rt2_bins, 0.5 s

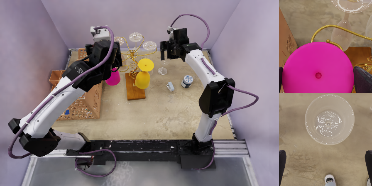R 508 -174 210, 72 15 -68, 19 -98 -1, 87. L 336 151 379, 92 13 -36, 14 -99 1, 76. Camera -112 11 859, 48 -1 -88, 0 -100 0

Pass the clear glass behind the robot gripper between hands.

0 128 128 128 129 128 128 0 128 128 128 127 128 126 80
